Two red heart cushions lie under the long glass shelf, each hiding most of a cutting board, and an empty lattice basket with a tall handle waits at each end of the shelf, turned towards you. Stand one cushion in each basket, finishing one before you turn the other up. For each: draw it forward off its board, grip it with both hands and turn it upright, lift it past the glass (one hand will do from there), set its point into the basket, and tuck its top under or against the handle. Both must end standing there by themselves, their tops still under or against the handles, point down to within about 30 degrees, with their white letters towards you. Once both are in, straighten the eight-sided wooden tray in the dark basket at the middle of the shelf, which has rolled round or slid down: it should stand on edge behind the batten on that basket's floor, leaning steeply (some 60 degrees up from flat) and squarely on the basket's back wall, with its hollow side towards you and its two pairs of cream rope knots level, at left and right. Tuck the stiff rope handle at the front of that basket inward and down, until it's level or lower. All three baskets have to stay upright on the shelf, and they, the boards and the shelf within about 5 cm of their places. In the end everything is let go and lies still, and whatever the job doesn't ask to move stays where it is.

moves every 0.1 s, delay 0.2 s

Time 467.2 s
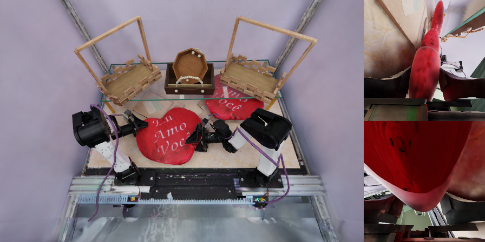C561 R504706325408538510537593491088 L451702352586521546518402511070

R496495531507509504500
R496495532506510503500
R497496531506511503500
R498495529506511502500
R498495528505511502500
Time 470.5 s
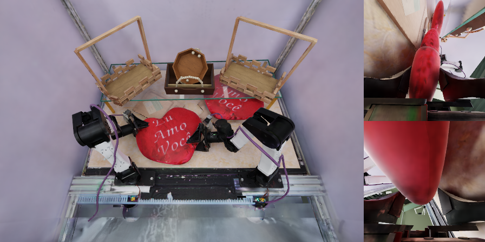C561 R507706326408538511537592490088 L451702351586521546518402512070

R496491507504502503500
R496491506504501503500
R496491505504501504500
R496492504504500503500
R497492503504499503500
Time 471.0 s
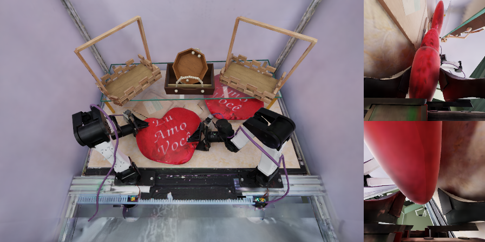C561 R507706327408538513537592488088 L451702351586521546518402512070

R497494499502498503500
R497494498502497503500
R497495497501497502500
R498497497501497501500
R498498496
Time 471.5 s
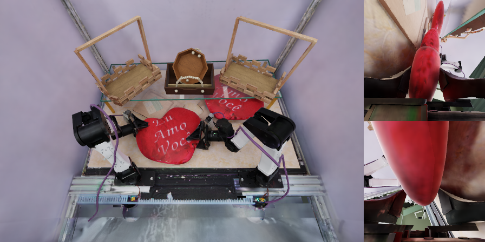C561 R507705329408536517535593490088 L451702351586522546518402513070

R498498496
R498498497
R499498498
hold
hold
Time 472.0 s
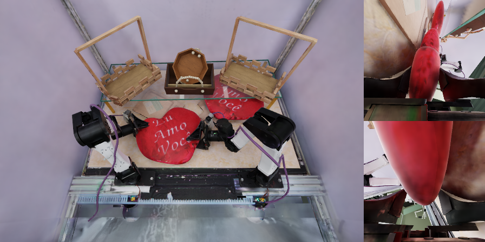C561 R506704328408536516535593491088 L451702351586522546518402513070

hold
hold
hold
hold
hold
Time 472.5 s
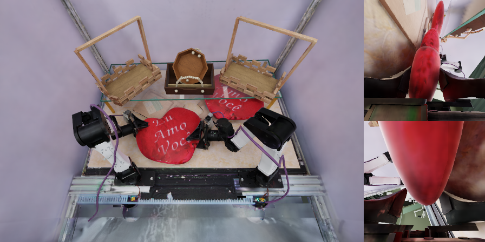C561 R506704328408535515534594492088 L451702351586522546518402513070

hold
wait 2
R497500505500502501500
R495501508501503501500
R495501509501503501500
R495503510501504501500
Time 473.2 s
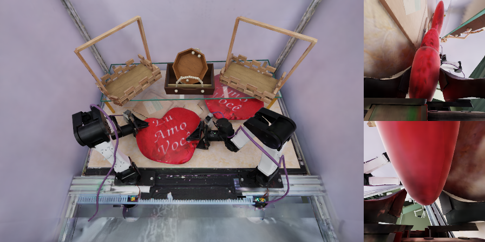C561 R506704329408535515534594492088 L451702351586522546518402513070

R495506510500505500500
R495507511500505500500
R494507511500505500500
R494507510500505500500
R495507508499505500500
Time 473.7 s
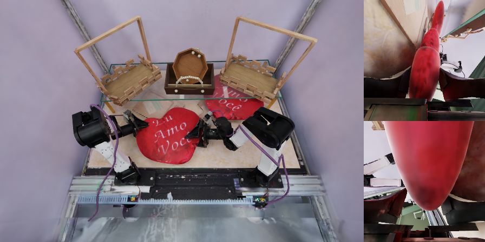C561 R505703331408534518533594493088 L451702351586522546518402513070

R497506505499504500500
R497506503499503500500
R498505502
R498505501
R498505501
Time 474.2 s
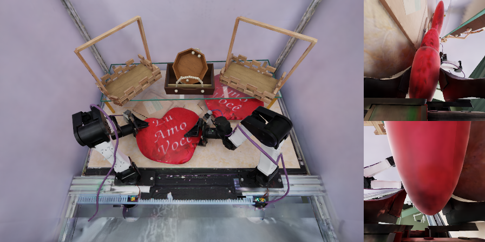C561 R504704334408534520533594493088 L451702351586522546518402513070

R498505500
R499503501
hold
hold
hold
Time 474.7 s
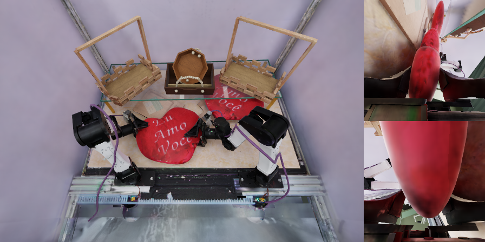C561 R503704334408533521533594493088 L451702351586522546518402513070

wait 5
R501498500 L500495500
R501494500 L500491500
R501493497 L501489498
R502492495 L501489496
R502490493 L502488494503501498490
R503489490 L503488493503501497490
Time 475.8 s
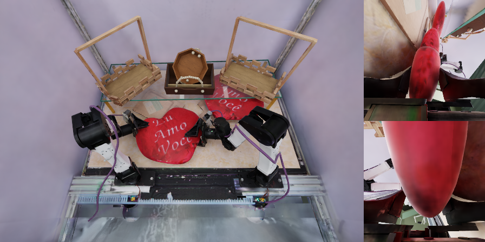C561 R503705334409534522533594492088 L451702351585525546520403515070

R504491489 L503488493504501497490
R504494489 L503488494504501496490
R504494491 L503489495505501495490
R503493492 L503490496505501495490
R503493491 L503490497506501495490
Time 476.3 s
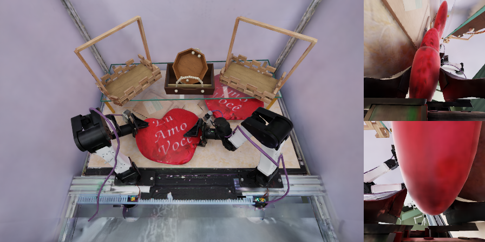C561 R503703333409535523534594492088 L451701350584528546523404516070

R503493491 L503489497506502495490
R502494493 L503489497505502495490
R501495495 L503489498505502495490
R500496498 L502489500506501495490
R499496499 L502489501506501495490
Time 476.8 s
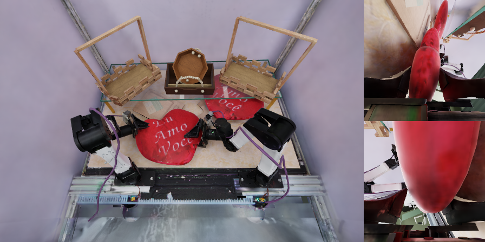C561 R504703332409535523534594491088 L451701349585528545522404518070

R499496500 L502489501506501495490
R499497500 L501490502505501496490
R499496500 L501490502505501496490
R499496501 L501490503505501496490
R499496501 L501491503504501496490
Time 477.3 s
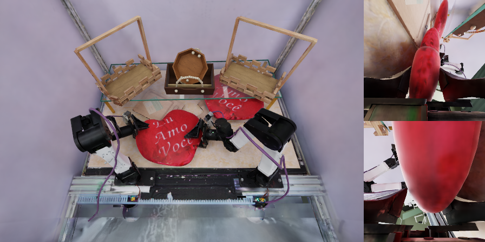C561 R504703331409536522534593491088 L451701348585528545522404517070

R499496501 L501491503503500496490
R499497501 L501492502502500496490
R499498501 L501493502501500497490
L501495500500500497490
L501496500499500497490
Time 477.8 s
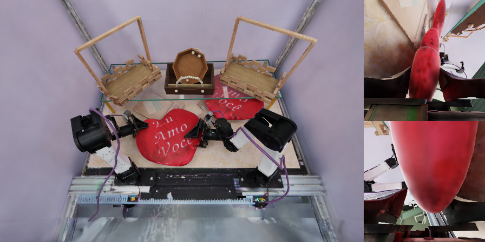C561 R504702331409535522534594491088 L451700349585525546522403512070

L501497499498500497490
L501497499498500497490
L501497499498500497490
L501498499498500498490
R500502501 L501498499
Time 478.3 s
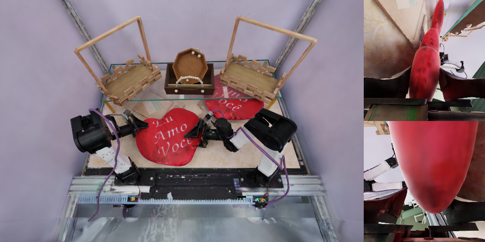C561 R504701331409534522533594492088 L451699349585524546521403511070

R501502501
R501502501
R500504501499500500460
R500505501499500500460
R500507501499500500460
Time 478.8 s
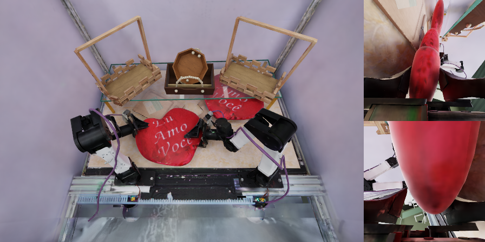C561 R504701331408534522533594492084 L451699349586523546520403511070

R500508501500500500460
R502500495497500500460 L503494493497500501490
R505491488494500500460 L506487487494500501490
R508483480493500501490 L509479480493500502490
R510479474492501500490 L511475474492500502490
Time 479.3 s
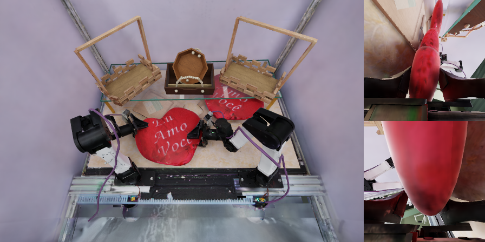C561 R504701331408532522531595492073 L451698349585523546520403511070

R511481470495502501490 L513474471494501503490
R511486468497502501490 L515474469496502504490
R510488471502504502490 L515471473500504506490
R508488476506505503490 L514467479505505507490
R506492483507505502490 L512473485505505506490
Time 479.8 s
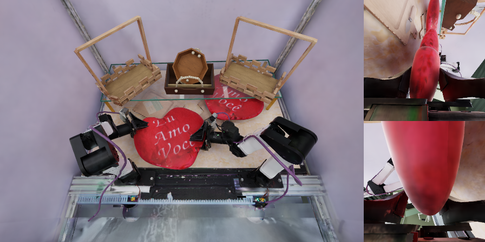C561 R507691323406526523525596491072 L454685342585526546524404511069

R502486494511506503490 L508462496509506507490
R499481502515507504490 L506453503513507508490
R497473511519507505490 L506440509517507509490
R496469516522507505490 L506434511519507509490
R496467518523507505490 L506433510520506509490
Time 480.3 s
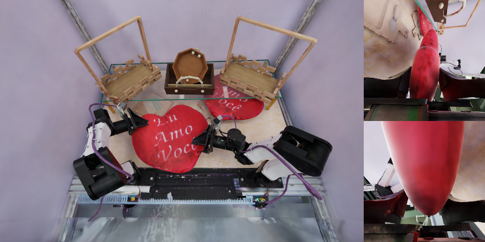C561 R508682318406515531516599503072 L457669339585527545533406496069

R495465520523508505490 L505432510520505509490
R496464518524509505490 L507431506520505509490
R498462515524509505490 L509430501521506509490
R499461513525510505490 L511430497522506509490
R499461513525510505490 L512431494522506509490
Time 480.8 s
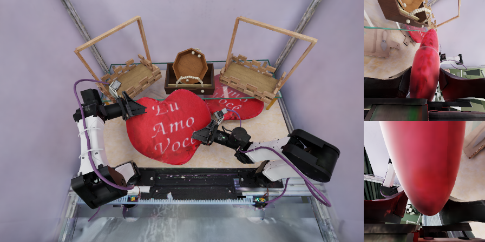C561 R506666323408494538505595530072 L460642342586525546542415467069

R499460514525511504490 L513432493523506509490
R499458516525511504490 L513432493523505508490
R500457516525511504490 L513433492523505508490
R501456516524512504490 L514435492522505508490
R502456514524512504490 L515437489522506508490
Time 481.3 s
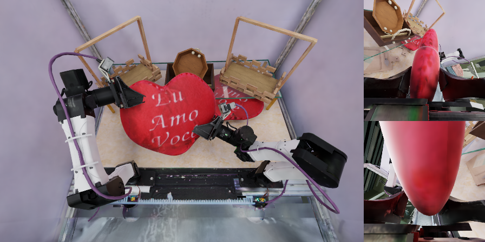C561 R507648325413470539498581558072 L465613338587519546546435439069

R503456510524512504490 L516440485522506508490
R504458507524512504490 L515445480522505507490
R504459505525512503490 L515448478522505507490
R504460506525512503490 L514452477523505506490
R504459508525513503490 L513453479523505506490
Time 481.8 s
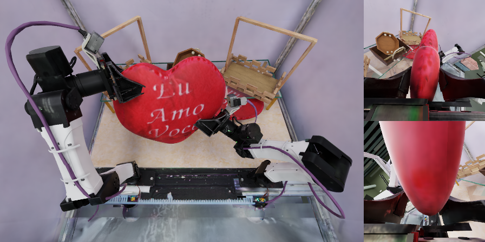C561 R508630325420450533497558581072 L471588329589513543544463418069

R502473510517510501490 L508471490515502504490
R500486512509508499490 L503486500507500502490
R498499514502507498490 L500500510
R497502514499506497490 L498503514498497500490
R497502514499506498490 L498503514498497500490
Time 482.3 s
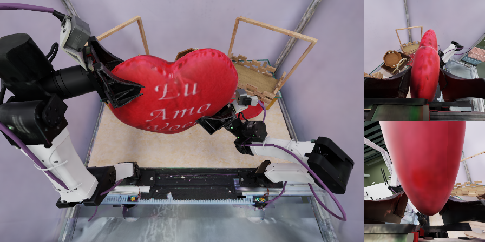C561 R510617323425438523499536593072 L475573319592507538539487409068

R497502514499506498490 L498503514498497500490
R497501513499506498490 L498503513498497500490
R497501512499506498490 L498503512498497500490
R497501511499505498490 L498502509498497500490
R497502511499505498490 L498502507498497500490
R497502510498504498490 L498503506498497500490
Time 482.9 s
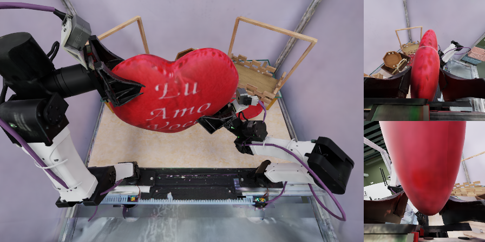C561 R510617324425438524500535594072 L475573320592507538538488408068

R497502510498504498490 L498503505498497500490
R497502510498504498490 L498503505498496500490
R497502509498504498490 L498503506497496501490
R497502508498504499490 L498503506497496501490
R497502508498504499490 L498504506497496501490
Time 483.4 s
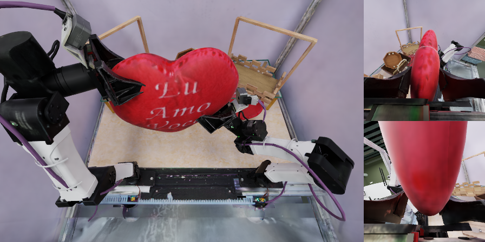C561 R510617325425438524501535594072 L475573321593506537538489408068

R497503508498504499490 L497504504497496500490
R497503508498504499490 L497504504497496500490
R497503508498504499490 L497505505497496500490
R497502508498504499490 L498505506496497500490
R497502508498504499490 L498505506496497500490
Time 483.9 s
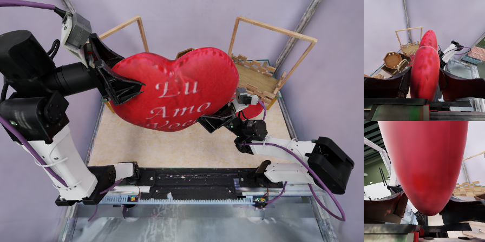C561 R510617325425439524501535594072 L476573321593506537538489408068

R497502508498504499490 L498505505496496500490
R497502508499504499490 L497505505496496500490
R498502508499504499490 L497504505496496500490
R498501508499504499490 L497505505496496500490
R498501507499504499490 L498505504496497500490
R498501507499504499518 L498504503497497500490
R498501507499504499518 L498505504496497500490
R498501507499504499517 L498505504496497500490
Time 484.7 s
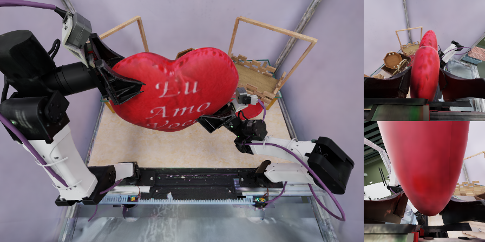C561 R510617325425439524501535594072 L476573321593506537538489408068

R499503503497501500500
R499506501496499500500 L500497498
R499505500496498500500 L501496497503501500490
R499505499497498500500 L501495496503502500490
R511514502494499493500 L501495496503502499490
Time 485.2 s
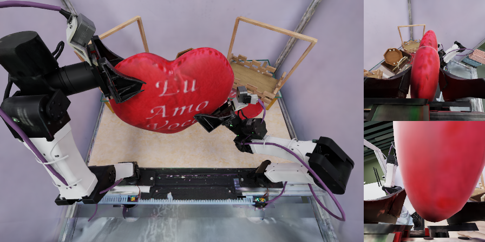C561 R510616327426439528507534594089 L475575324591509541542484411068

R523522505492500486500 L501495496504502498490
R523523503493499486500 L501495496504502498490
R527530504492499482500 L500495498505501498490
R522541505489497478500 L499493500506500498490
R515546505488497478500 L498496505505499499490
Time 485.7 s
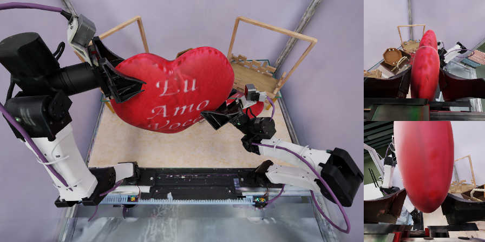C561 R518615329425443533513536592089 L475576323591508541542483411068

R517547505486497476500 L493498518504497499490
R516550504484496475500 L488500530504494500490
R522552508482497473500 L481503544505491501490
R527546507483497474500 L477503553506488502490
R517531497488494480500 L480502545507489502490
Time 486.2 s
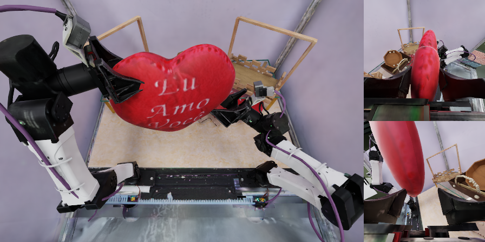C561 R528625335418465545528544585089 L474575324591505541541484410068

R517527493489493482500 L478502548507488503490
R519527492488493483500 L475504550507487503490
R519523492490494485500 L475503547507487503490
R524522494490496486500 L472504548508486504490
R523523490490494487500 L469504550508485505490
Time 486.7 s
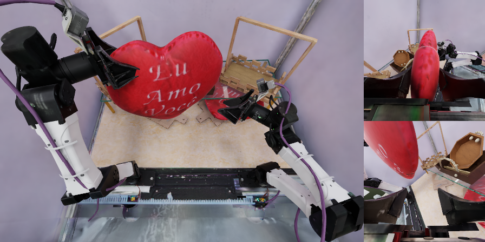C561 R539635341416492554543552574089 L468576338587504548549485414068

R523522490490494488500 L468504551508485505490
R524521490490495490500 L464507554507484505490
R523521488490494491500 L462508555507485506490
R523522489489494492500 L461508553507485506490
R523521489489494493500 L460508554508485506490
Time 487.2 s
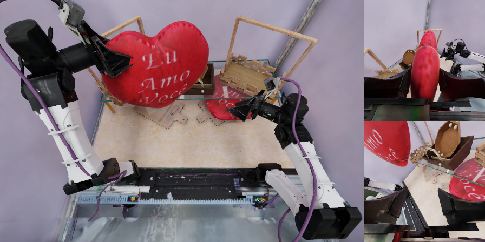C561 R552642343421512560557553563089 L461578350583504556556487418067

R522519487490494495500 L459507552509485506490
R521517486491494496500 L460505549510485507490
R521516485492495498500 L459507549510485506490
R520514485492494499500 L458509551509485506490
R519512486493495500500 L458511551509484506490
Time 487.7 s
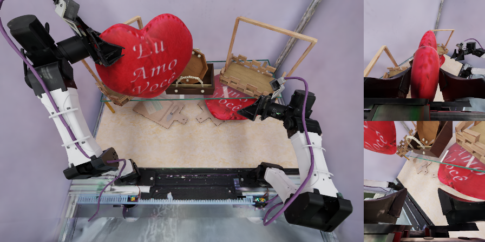C561 R565652345428532562567557548089 L450582365577505564564489424067

R520510486494495501500 L457510551509483506490
R520509485495495502500 L457511550510482506490
R518505486496495502500 L458510547510482506490
R508499488499494504500 L464506538509484505490
R503497489500494505500 L466503534509486505490
